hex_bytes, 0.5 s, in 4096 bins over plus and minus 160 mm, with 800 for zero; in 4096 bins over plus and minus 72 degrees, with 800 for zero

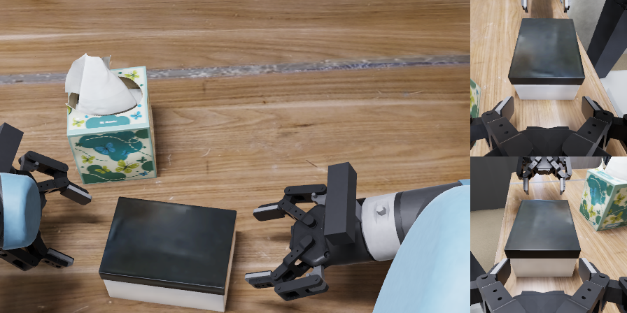R 27 791 397, -86 50 11, 13 0 99, 85. L -207 795 423, 74 67 -10, -13 0 -99, 85. Camera 879, 0 83 56, 100 0 0

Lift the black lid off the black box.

7C07F78248048047FD0038207F382C8068057FF004
